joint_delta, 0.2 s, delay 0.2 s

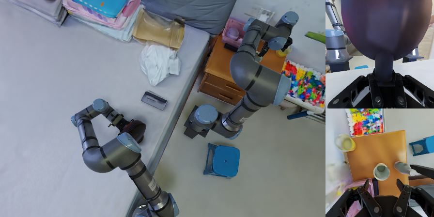R joints -178 -105 -99 -67 90 92, -113 -914 161, 0 0 -100, 0 100 0, 87. L joints -116 -148 -68 -139 74 178, 300 -31 49, -98 17 -9, 17 99 0, 50. Camera 71 23 1341, 14 -22 -97, -86 -52 0

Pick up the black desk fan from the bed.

R500500500500500500501 L504482527492503500459
